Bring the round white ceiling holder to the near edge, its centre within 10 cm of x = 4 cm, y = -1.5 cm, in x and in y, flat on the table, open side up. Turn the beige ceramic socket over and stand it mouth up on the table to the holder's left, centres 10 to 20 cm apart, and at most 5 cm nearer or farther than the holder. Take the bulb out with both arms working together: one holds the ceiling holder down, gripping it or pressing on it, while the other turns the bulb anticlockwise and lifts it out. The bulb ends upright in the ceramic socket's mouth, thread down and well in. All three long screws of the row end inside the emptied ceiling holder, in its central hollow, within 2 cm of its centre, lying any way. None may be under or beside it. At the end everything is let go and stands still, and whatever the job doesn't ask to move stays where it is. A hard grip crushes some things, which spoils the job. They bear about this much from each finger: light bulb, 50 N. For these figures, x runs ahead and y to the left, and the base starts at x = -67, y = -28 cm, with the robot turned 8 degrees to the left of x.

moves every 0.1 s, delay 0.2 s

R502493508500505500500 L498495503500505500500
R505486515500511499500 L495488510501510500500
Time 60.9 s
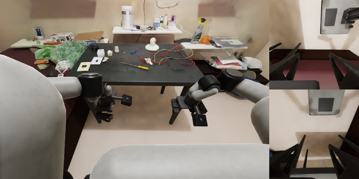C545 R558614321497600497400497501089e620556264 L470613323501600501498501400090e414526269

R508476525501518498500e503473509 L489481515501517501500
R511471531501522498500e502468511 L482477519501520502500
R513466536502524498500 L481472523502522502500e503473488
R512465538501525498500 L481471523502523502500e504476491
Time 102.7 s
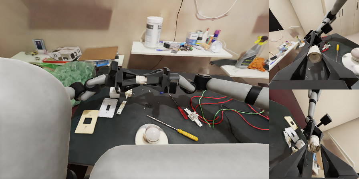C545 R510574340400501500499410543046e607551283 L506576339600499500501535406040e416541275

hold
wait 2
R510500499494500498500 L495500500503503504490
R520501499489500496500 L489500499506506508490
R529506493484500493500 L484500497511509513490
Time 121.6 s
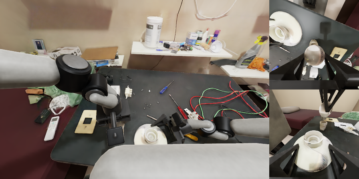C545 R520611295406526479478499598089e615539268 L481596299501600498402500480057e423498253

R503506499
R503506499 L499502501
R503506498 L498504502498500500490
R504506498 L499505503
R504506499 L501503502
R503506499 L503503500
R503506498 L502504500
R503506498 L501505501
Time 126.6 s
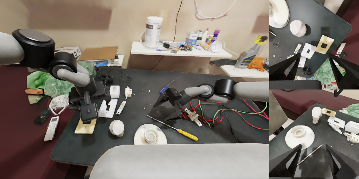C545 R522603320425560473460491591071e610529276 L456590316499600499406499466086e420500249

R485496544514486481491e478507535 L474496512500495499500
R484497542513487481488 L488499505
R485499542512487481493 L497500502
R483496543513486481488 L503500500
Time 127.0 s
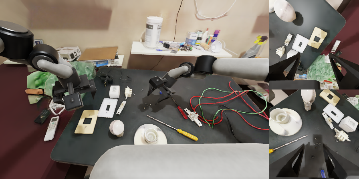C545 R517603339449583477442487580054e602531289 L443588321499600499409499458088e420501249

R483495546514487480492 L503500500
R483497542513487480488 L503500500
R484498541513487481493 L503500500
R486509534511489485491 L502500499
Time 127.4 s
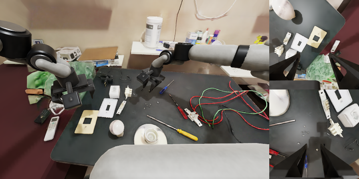C545 R513604357479597487426493567038e588532302 L442588322499600499409499458088e420501250

R487519527508491488500
R492527513503495493500
R494532502500497498500
R497522497
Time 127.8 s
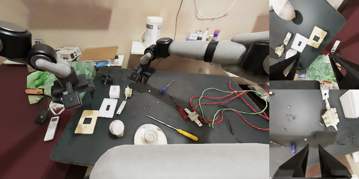C545 R508608371499600501418499557027e574533309 L442588322499600499409499458088e420501250

R501510498
R499501498
R499499499
R499498499
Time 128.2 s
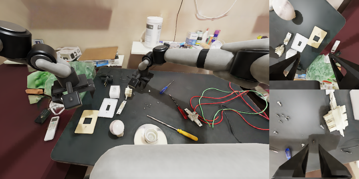C545 R510612367500600499417500556027e573535307 L445585318500600499409499458088e422498246

hold
hold
hold
hold
hold
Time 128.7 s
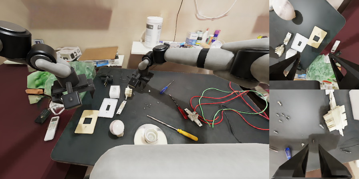C545 R510612367500600500417500556027e573534307 L445585318500600499409499458088e422498246

R500502500
R500504500
R500506499500501500500
R499506499
R499506499
R499507499
R500508499
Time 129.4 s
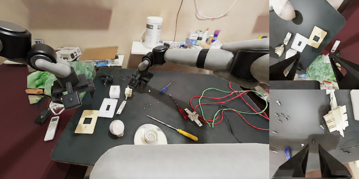C545 R510613367500600500417500555027e573535307 L445585318500600499409499458088e422498246

R501508499499501499500
R500507499
R500507499
R500508499
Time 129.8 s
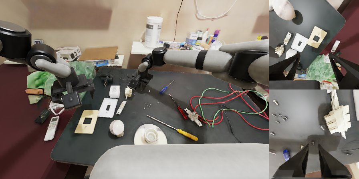C545 R510614367500600500417500555027e573536307 L445585318500600499409499458088e422498246

R501508499
R500507499
R500507499
R500507499
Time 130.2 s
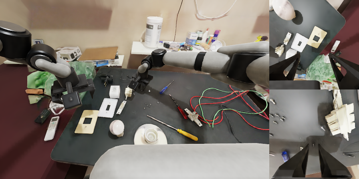C545 R510616367501600500417501556027e572537307 L445585318500600499409499458088e422498246

R500508499
R500507500
R499507499
R500507499
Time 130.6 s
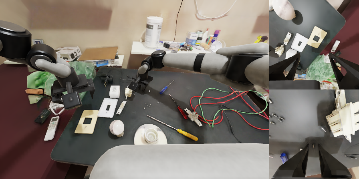C545 R510618367501600500417501556027e572537307 L445585318500600499409499458088e422498246

R500507499
R500506499
R500500500
hold
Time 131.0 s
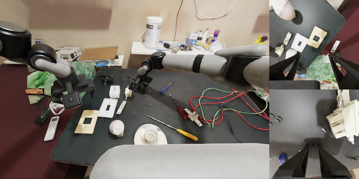C545 R510620367501600500417501556027e572538308 L445585318500600499409499458088e422498246

R500499500
hold
R500500499500500500472
R500501499500500500472
R500501500500500500486
hold
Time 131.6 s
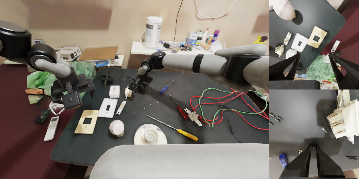C545 R508623371501600500417501556009e569541311 L442588322500600499409499458088e420501250

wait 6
R500487500
R500473500
R500458495
R503450493
R505458476
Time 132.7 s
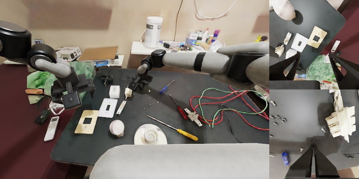C545 R507618370501600499417501555004e571538310 L442588322500600499409499458088e420501250

R507470461
R509486447
R509495445
R509497443e527489480
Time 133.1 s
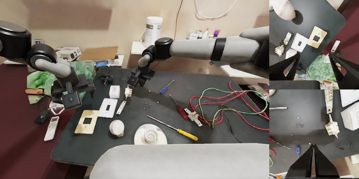C545 R509600354501600500416500555004e581525302 L445585318500600499409499458088e422498246

R507495444e525491480
R508498444
R510500443
R507496445
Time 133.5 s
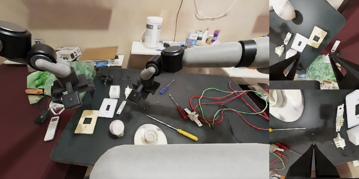C545 R511599330501600500416501555004e590520295 L445585318500600499409499458088e422498246

R506495446
R506497447
R505496449
R504504465
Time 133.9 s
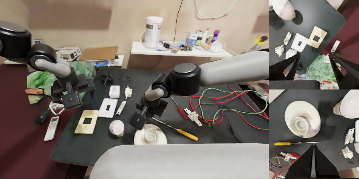C545 R514600306501600499417502555004e595515289 L445585318500600499409499458088e422498246

R503513478501501501496e493493501
R502511494e493494502
R500502499
R500498503
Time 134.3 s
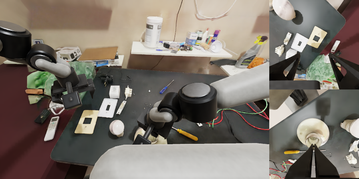C545 R515603292500600499417500556004e595513286 L445585318500600499409499458088e422498246

R501499502
R501499502
R501499502
hold
hold
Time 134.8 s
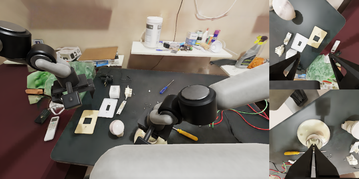C545 R515603292500600500417500555004e595512287 L445585318500600499409499458088e422498246

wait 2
R499506498
R498512496
R499515496
R499514496
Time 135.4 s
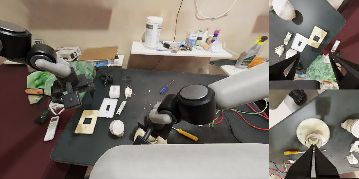C545 R515604293500600501417500556004e594512287 L445585318500600499409499458088e422498246

R499510499e492497505
R499507498e491493504
R500503499500499500514
R499501499499498500507
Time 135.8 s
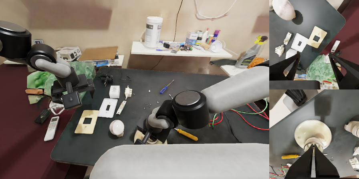C545 R515608292500600500418500557004e592514290 L445585318500600499409499458088e422498246

R500501497499499500505
R500501497
R500500497
R501501497
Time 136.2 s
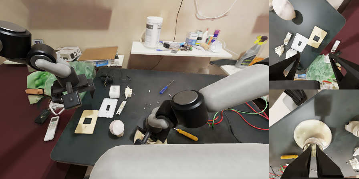C545 R515609293500600500417500556011e591513290 L445585318500600499409499458088e422498246

hold
hold
hold
hold
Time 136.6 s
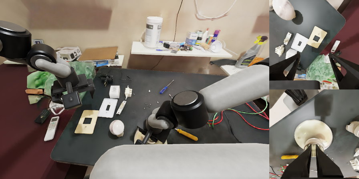C545 R515609292501600500417501556011e591512290 L445585318500600499409499458088e422498246

R500487500
R500474501
R501471516500498500500
R503478531
R507490547500497499500e501489494
R508498556500496499500e497496502
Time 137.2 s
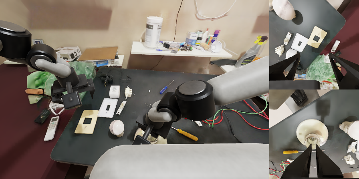C545 R514601295499600500415500553011e593508286 L445585318500600499409499458088e422498246

R507501560501496499506
R504501557500495500506
R504504554499494500507
R504504557499494500500
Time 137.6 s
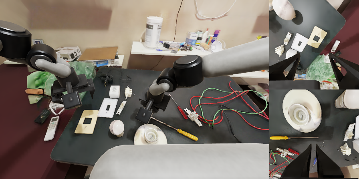C545 R517599317500600501413500549014e592507286 L445585318500600499409499458088e422498246

R504504555499494499505
R504505555499494499500e490527522
R503505554499494500505e488530523
R503508554499494500500
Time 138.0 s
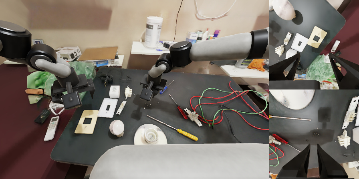C545 R519599341500600501409500542021e589514294 L445585318500600499409499458088e422498246

R503521544499495500500
R499531536499496500500
R497536518498497500500
R496536504
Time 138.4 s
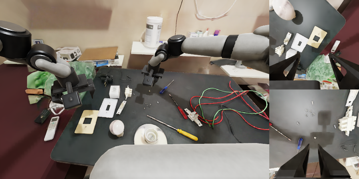C545 R522603363501600501407500536024e583524302 L445585318500600499409499458088e422498246

R495519499
R495506499e500509501
Re502505500
hold
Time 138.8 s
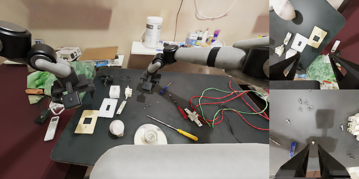C545 R521614365501600500406501534024e578532305 L445585318500600499409499458088e422498246

R501502498
R501501499
R500500499
hold
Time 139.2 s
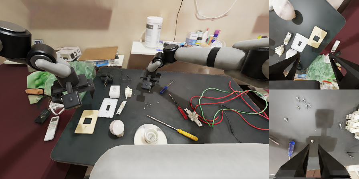C545 R521613366500600500406500534024e578533305 L445585318500600499409499458088e422498246

hold
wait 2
R501502501
R502504501
R502505500
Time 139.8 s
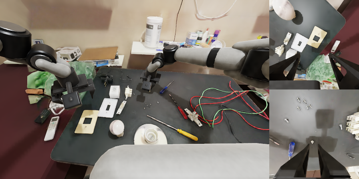C545 R521614366501600500406501534024e578533305 L445585318500600499409499458088e422498246

R500504500
R500504500
R500505500
R500504501
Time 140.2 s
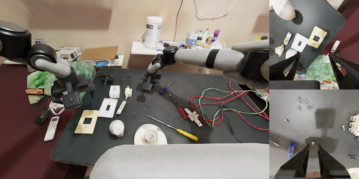C545 R521615365501600500406501533024e578534305 L445585318500600499409499458088e422498246

R500504501
R500505501
R500505501
R500505501
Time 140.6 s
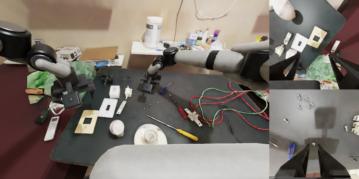C545 R522617365501600500406501534024e578535305 L445585318500600499409499458088e422498246

R498503501
R497501501500500501475
R497500500500500501475
R497500500500500501487
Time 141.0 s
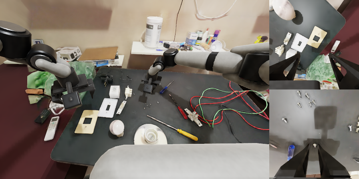C545 R523618366502600500406502534018e578535305 L445585318500600499409499458088e422498246

R497500500
R497500501
R498500500
hold
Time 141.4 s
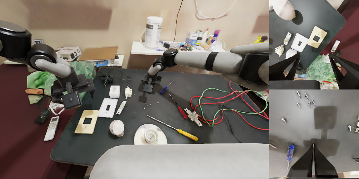C545 R522619366501600500406501534002e578535305 L445585318500600499409499458088e422498246

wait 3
R500487500
R500474500
R501460496
R502451493
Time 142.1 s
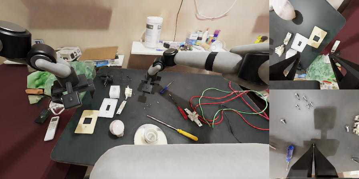C545 R521617365500600499406500534002e579534305 L445585318500600499409499458088e422498246

R501460475
R501473460
R501488447e528482477
R501494446e527487477
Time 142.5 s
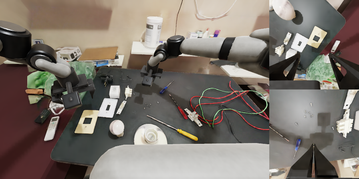C545 R520601358499600500406499533002e584525301 L445585318500600499409499458088e422498246

R501498445
R501499444
R499495447
R498495447
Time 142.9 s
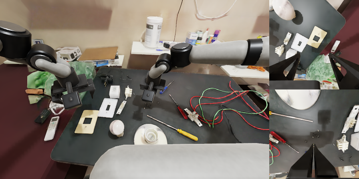C545 R518600334500600498406501533002e593519293 L445585318500600499409499458088e422498246

R498497447
R497496447e508492485
R497496450e505491488
R497497451
